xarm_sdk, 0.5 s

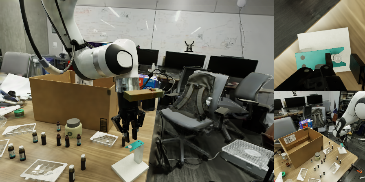R 453 -218 149, -18 -21 -96, -75 66 0, 26. Camera 27 -302 449, 95 17 -27, 20 -97 9
arm.set_servo_cartesian([453.4, -218.1, 148.5, 180.0, -15.9, -131.4])
arm.set_gripper_position(264)

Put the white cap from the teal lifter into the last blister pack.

arm.set_servo_cartesian([451.7, -217.8, 137.9, 180.0, -16.0, -131.3])
arm.set_gripper_position(272)
